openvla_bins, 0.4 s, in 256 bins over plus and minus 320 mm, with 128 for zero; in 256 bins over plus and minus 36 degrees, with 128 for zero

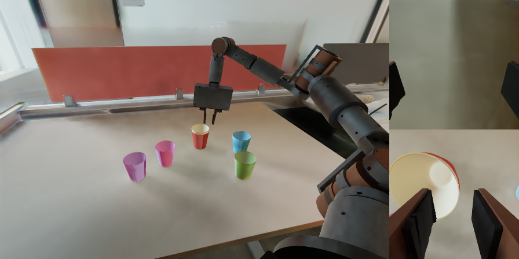R 60 -40 776, -9 88 47, 99 11 -1, 28. L -625 862 398, -31 66 68, 80 -21 57, 72. Base. Head -36 29. Camera 476, 0 -87 -48

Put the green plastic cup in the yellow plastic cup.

138 132 115 129 94 112 99 128 128 128 128 128 128 253 128 128 128 128 128
